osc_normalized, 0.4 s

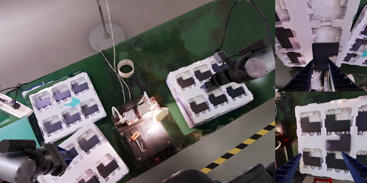R 338 -452 187, 30 19 -93, -9 -97 -23, 99. L 353 222 172, -1 -22 -97, 99 16 -5, 38. Camera 193 -5 997, 31 -17 -94, -47 -88 0

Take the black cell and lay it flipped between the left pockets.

[0.044, 0.451, 0.335, 0.440, -0.071, 0.003, -0.92, 0.023, -0.290, 0.453, -0.447, -0.026, -0.060, 0.48]
